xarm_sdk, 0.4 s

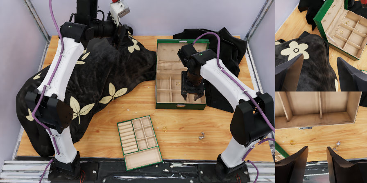R 287 -183 131, 14 -6 -99, -9 -99 5, 36. L 444 73 330, 40 -81 -42, -89 -45 1, 61. Camera -147 11 952, 49 3 -87, 1 -100 -3
right.set_servo_cartesian([287.1, -182.6, 131.4, 177.3, -8.3, -4.7])
right.set_gripper_position(359)
left.set_servo_cartesian([444.4, 73.3, 329.6, 178.1, -65.3, -61.6])
left.set_gripper_position(597)

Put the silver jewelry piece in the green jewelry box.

right.set_servo_cartesian([198.6, -236.2, 67.0, 180.0, -4.7, -24.1])
right.set_gripper_position(365)
left.set_gripper_position(596)
